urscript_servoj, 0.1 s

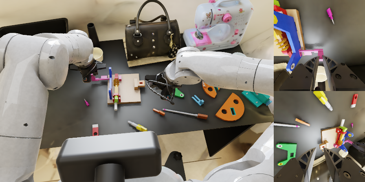R joints 16 -38 -39 -106 -24 -18 34, 453 -136 126, 28 31 -91, 10 93 35, 22. L joints -20 -101 92 -65 -11 -30 -2, 570 138 73, 25 -1 -97, 1 100 0, 18. Camera 0 -27 856, 51 -4 -86, -7 -100 0
servoj([0.2806, -0.6635, -0.6830, -1.8551, -0.4106, -0.3118, 0.5970]) # right
rq_move(193) # right
servoj([-0.3533, -1.7592, 1.6116, -1.1334, -0.1930, -0.5285, -0.0326]) # left
rq_move(205) # left

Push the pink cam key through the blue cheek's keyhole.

rq_move(194) # right
servoj([-0.3514, -1.7730, 1.5978, -1.1260, -0.2094, -0.5303, -0.0411]) # left
rq_move(255) # left
